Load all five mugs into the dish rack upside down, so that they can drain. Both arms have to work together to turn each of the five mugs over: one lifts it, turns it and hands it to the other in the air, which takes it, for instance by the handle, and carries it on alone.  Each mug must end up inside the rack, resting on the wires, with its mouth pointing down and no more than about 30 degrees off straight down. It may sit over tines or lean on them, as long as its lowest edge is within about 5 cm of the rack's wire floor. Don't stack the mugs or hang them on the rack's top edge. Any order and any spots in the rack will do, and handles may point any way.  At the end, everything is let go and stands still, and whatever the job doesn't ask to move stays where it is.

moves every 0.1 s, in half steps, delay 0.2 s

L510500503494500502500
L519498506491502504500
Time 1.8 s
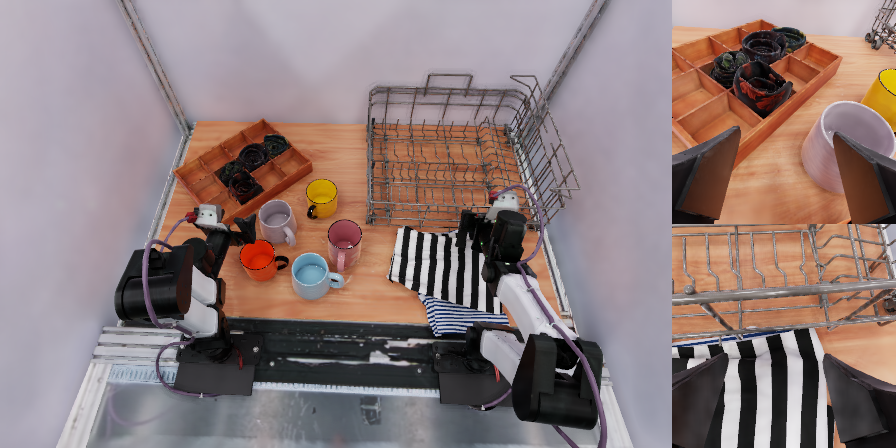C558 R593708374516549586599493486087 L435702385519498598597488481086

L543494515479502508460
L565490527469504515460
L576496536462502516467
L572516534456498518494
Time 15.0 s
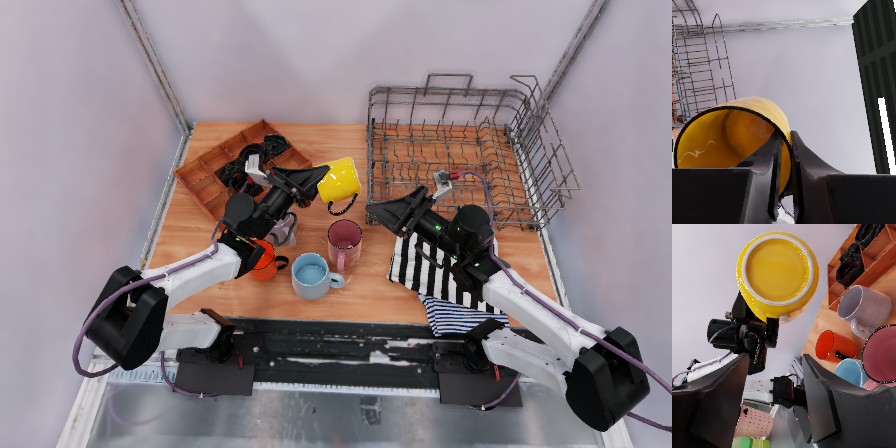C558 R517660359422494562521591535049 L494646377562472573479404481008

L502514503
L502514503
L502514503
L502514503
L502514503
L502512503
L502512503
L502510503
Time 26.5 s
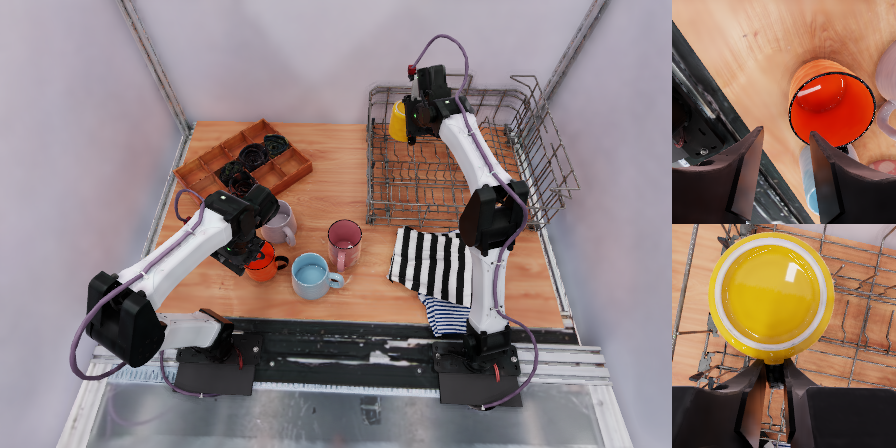C558 R550682439489569572599498517012 L443703346466592518548501588043

R500504503 L505498504
R500504500 L505498504
R500504500 L505498504
R500504500 L505498504
R500504500 L505498504
R500504500 L504498502
R503520500496500498490 L504504505
R503536500494500499490 L503508508502498496500
R504564499488500497490 L501524512504498495500
R504590499482500496490 L501540514504498495500
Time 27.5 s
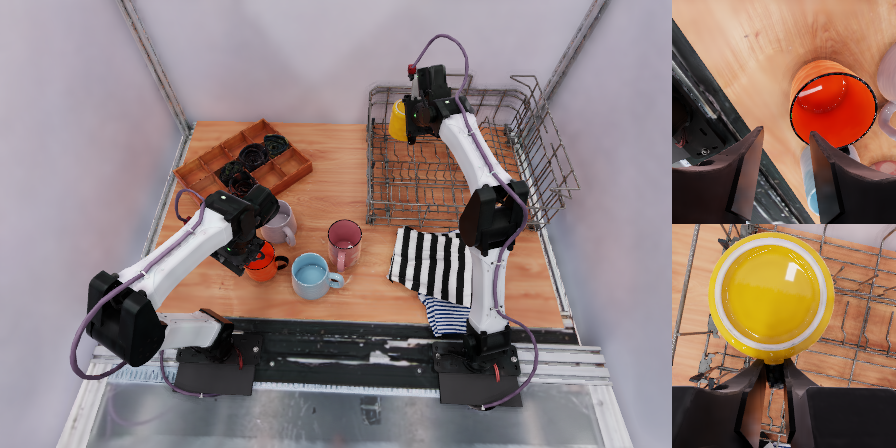C558 R550683439489569572599498517012 L443703346466592518548501587043

R506596501479502495490 L498556511
R505606504478502497490 L503560510501498494500
R506598501478502497490 L506544511501498494500
R506594498480502497490 L506536508502498493500
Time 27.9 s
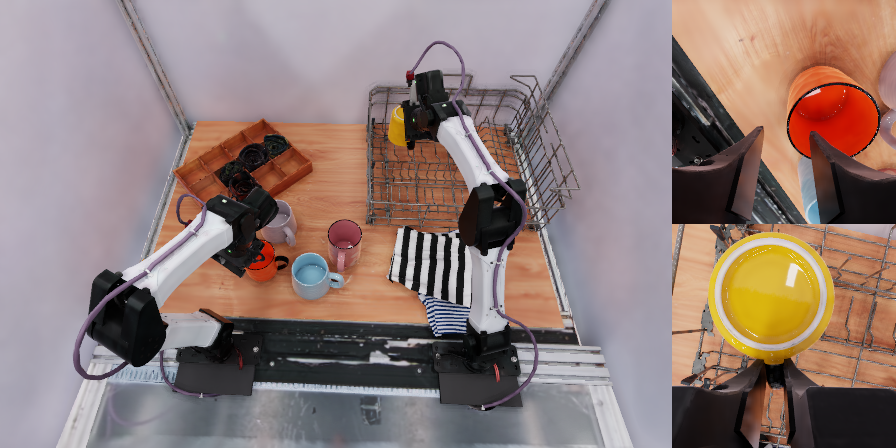C558 R550689439489572569598498517012 L442709348466592518547500588043

R506582498483502497490 L508530507502500493500
R508572497486502498490 L506528501
R506572498489502498490 L504522499
R506572498490502500490 L504518499
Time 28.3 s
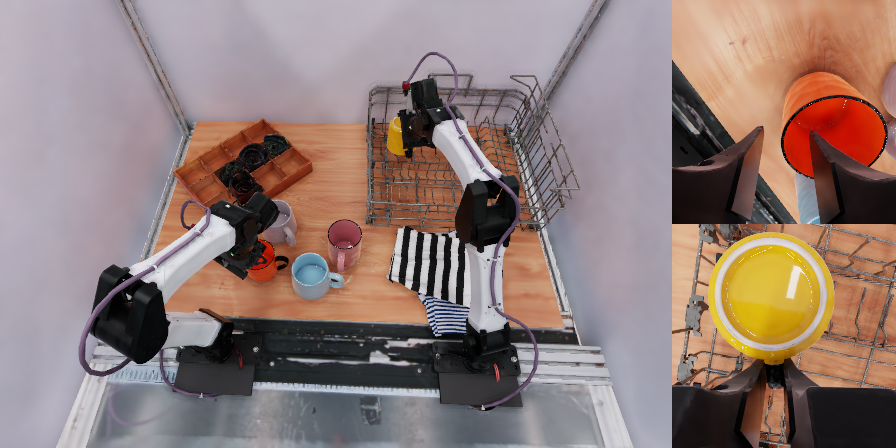C558 R550697439490575565598498517012 L442713349467593519547499588043

R506570498490502500490 L503516498
R506556498492502499490 L502514496
R505550504494502499490 L501512494
R506552501493502500490 L501512494
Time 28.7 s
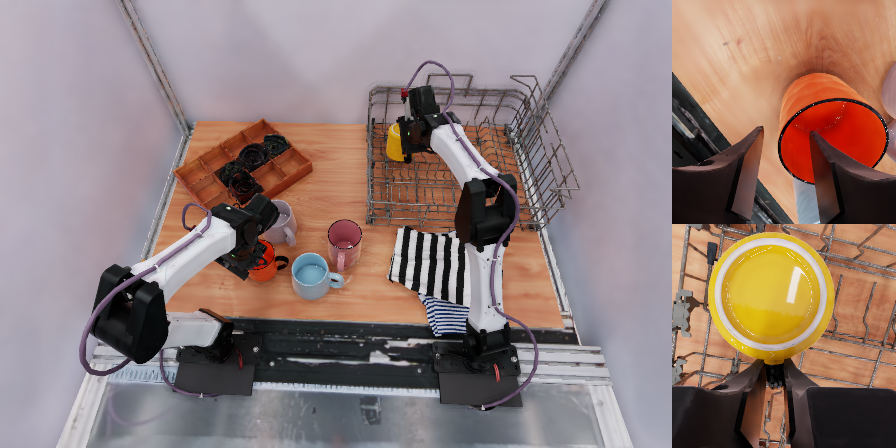C558 R550702439491577564598498517012 L443714349468593520547498588043

R506554498492502499490 L500512493
R508552497492502499490 L501510494
R508550497492502499490 L502506496
R508546497492502499490
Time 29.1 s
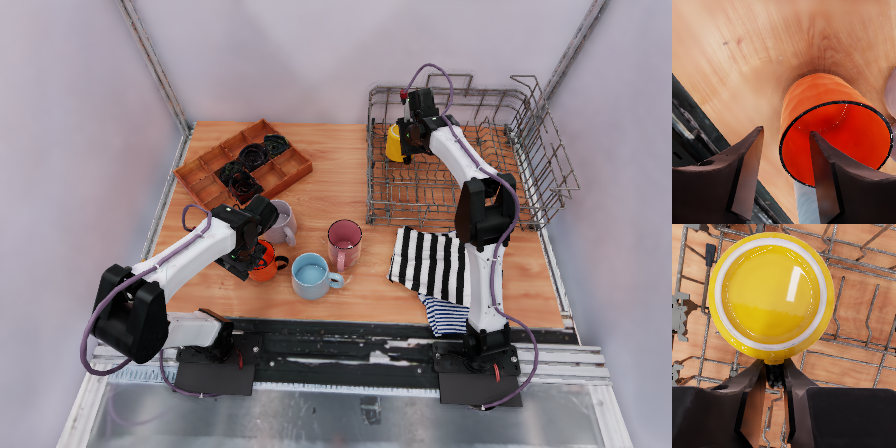C558 R550704439490576564598498517012 L443716349468593519547498588043

R506542495492502499490
R506538495492502499527 L500500500500500500460
R506540495490502500527 L500500500501500502460
R508540494490502500524 L500498500501500502472
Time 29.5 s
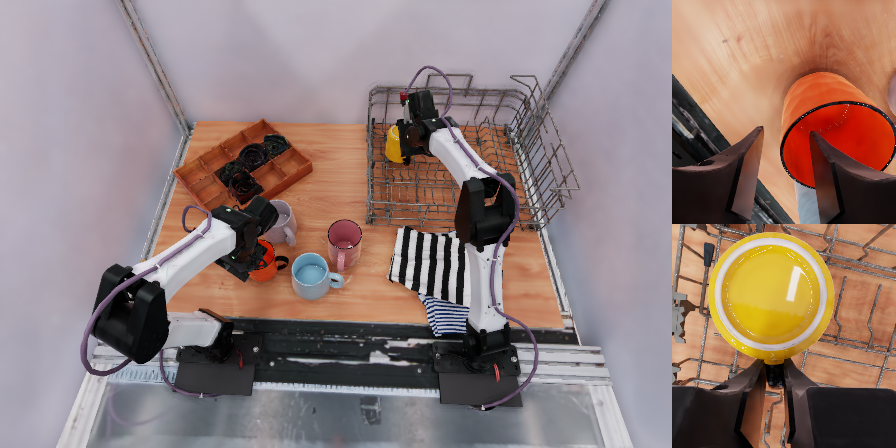C558 R549705439490576565598498517014 L443716349469593519547498588029

R509544486486502498500
R510548483483502497500
R510546483483502497500
R507544482483500497500
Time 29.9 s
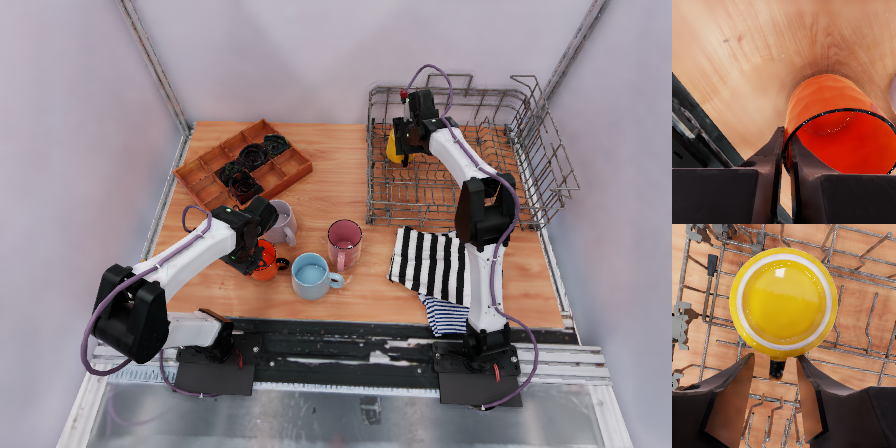C558 R549704441490574567599498517038 L443716348469593518547499588005

R505534484486500498500
R502516486492500499500
R500498493
R499492498
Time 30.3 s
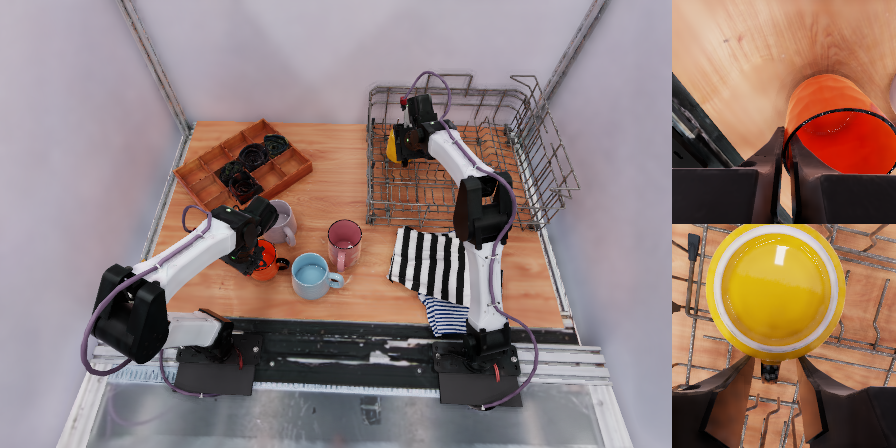C558 R551710439492579561599498516038 L443716348469593518547499588005

R497492500
R498490501
R498490501
R498490501
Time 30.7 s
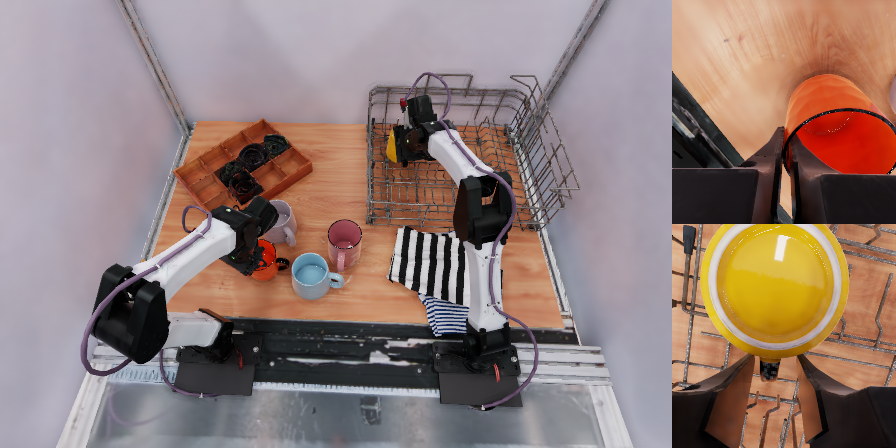C558 R551711439492579561599498516038 L443716348469593518547498588005

R498490501
R498492501
R498492501
R498492501
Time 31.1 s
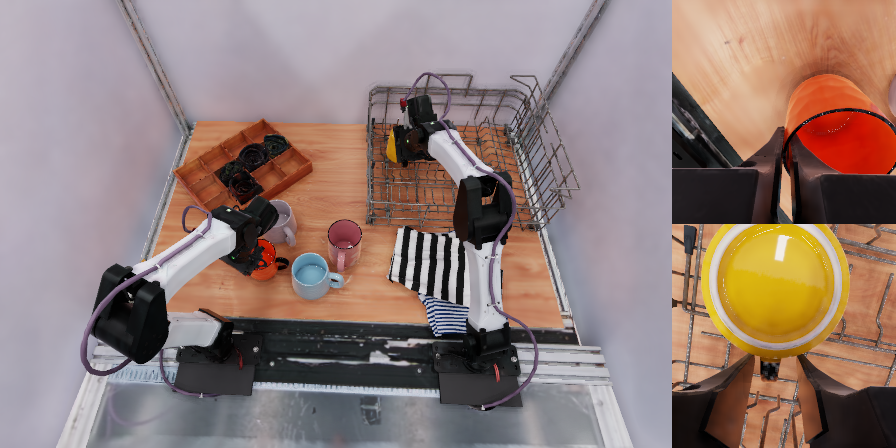C558 R551711439492579561599498516038 L442716348468593519547498588005

R498492501
R500484497 L499488496
R502476493497500500500 L497478490
R502438486 L495446476504502495496
R503398480498500501500 L493416468510504487496
R501366474498502511500 L500386463521508475496
R501356462494504519500 L508376457527512465496
R500368440489506528500 L525384459526516461496
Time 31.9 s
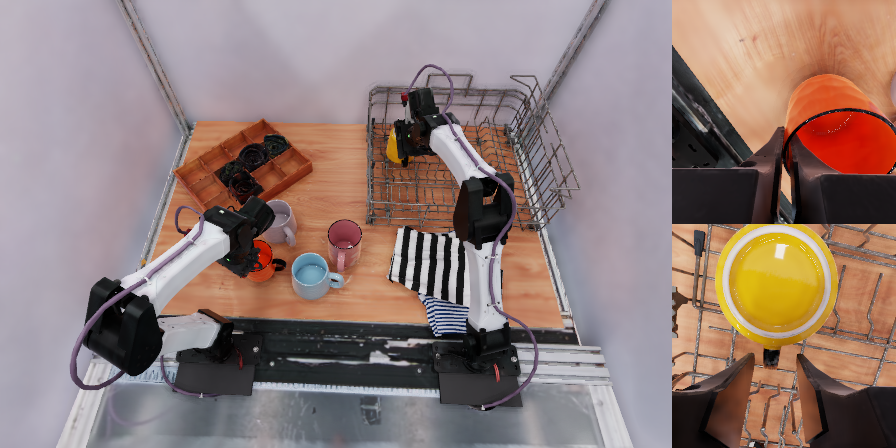C558 R550701438491579561599499516038 L441707345471593524547492588005

R499388424484508532500 L539396466525518459496
R491428404478508534500 L554424485523520458496
R481446397479508535500 L567444503525522457496
R481460417484506529500 L561462512521518462496
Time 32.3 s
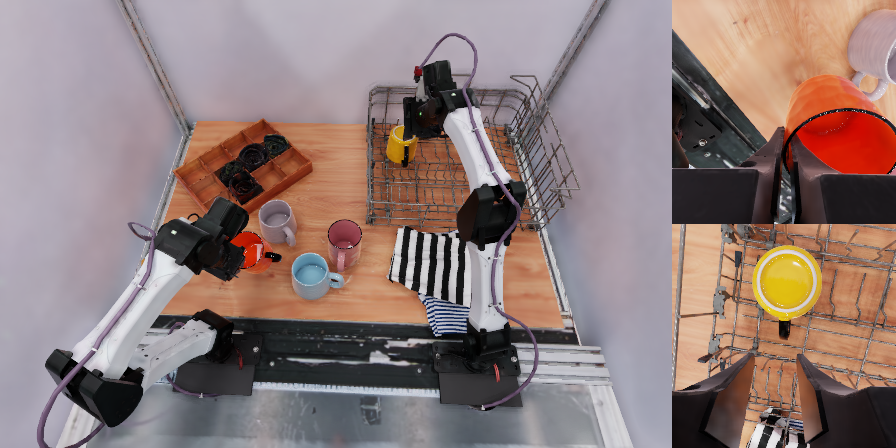C558 R550682432482579559598513512038 L443691340488591540549470582005

R479460421487506530500 L569462526526518461496
R477460428490506530500 L576464536532518459496
R480474430487506527500 L576466539532518459496
R479464428490506527500 L580464541535518457496
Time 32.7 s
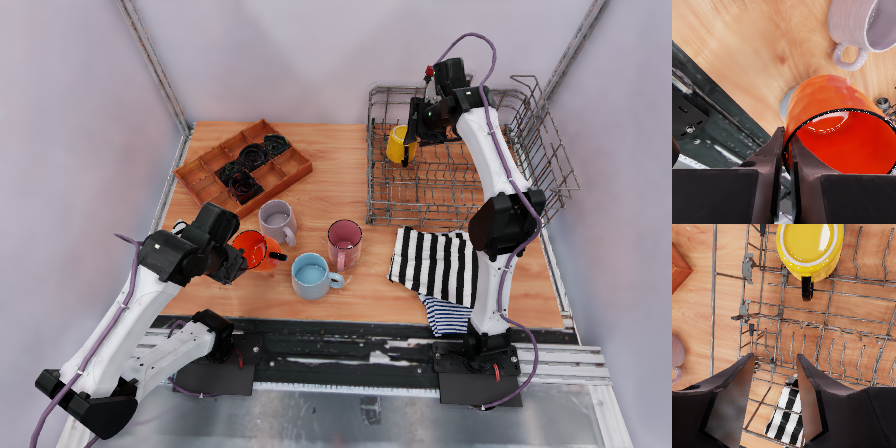C558 R548676419473580554596527508038 L448687339502588547549458576005

R477456428493506530500 L582458547536516454496
R477462432493506528500 L582456547537516455496
R475458429494506529500 L586448549537516453496
R473456430494506529500 L590442551539516449496
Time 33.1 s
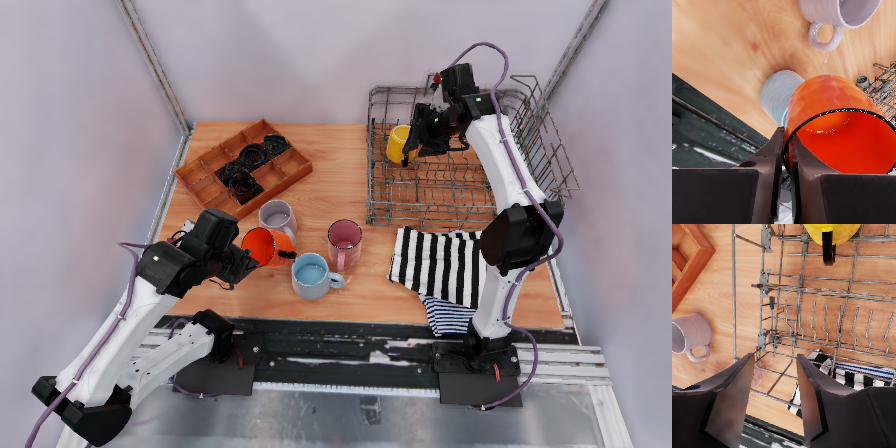C558 R545671407465579551592539503038 L455687341515582555548445568005

R474464437493504528500 L586440549539516451496
R471462434494504529500 L590434551541516447496
R469462431493504530500 L594426550544518445496
R471470434491504529500 L590424548542516446496
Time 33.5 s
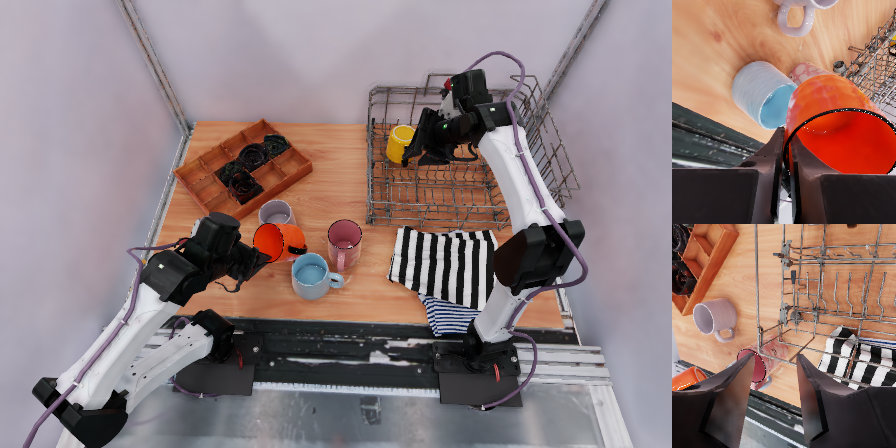C558 R543664397458575550587550498038 L461687345527574562544434560005

R468462434493504530500 L593416548546518444496
R466460431493504530500 L596408549547518443496
R468468437491502529500 L589406546547518446496
R466464433493502530510 L590400545547518443496
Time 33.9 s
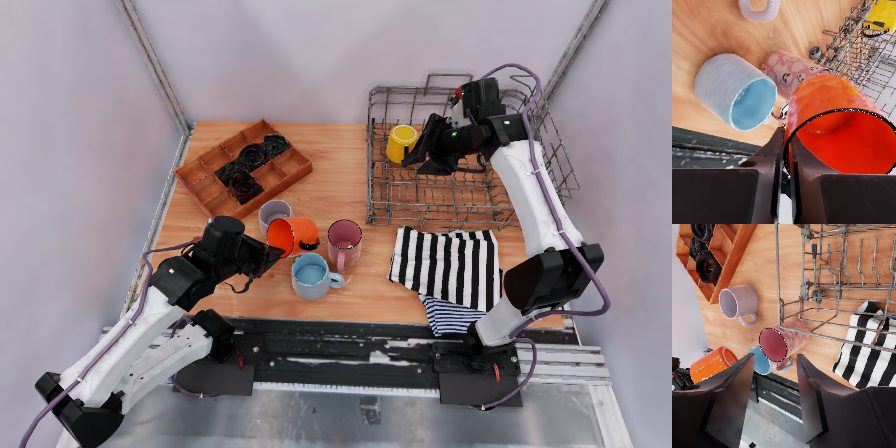C558 R541659385450571549579561492038 L470687349539563567537422551005

R463464430491502532510 L593392545550520440496
R465470436491502529507 L588396542547518443496
R464464435491502529500 L590392538549520442496
R463462433493502530500 L592382537552520439496
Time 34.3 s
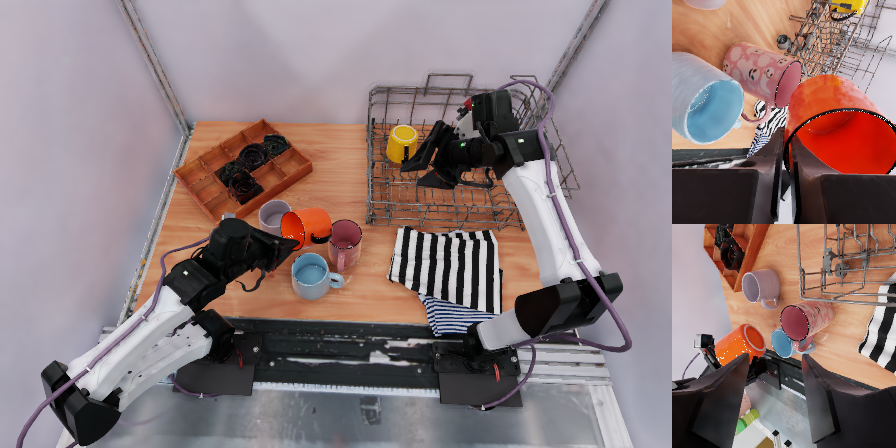C558 R538654374443566549570570487048 L478685354550549571528413541005

R466470441491502529500 L584376533553520441496
R462468436490502530500 L585368531555522437496
R471478461492500523500 L564368520548518444496
R467478459492500523500 L567364517552520442496
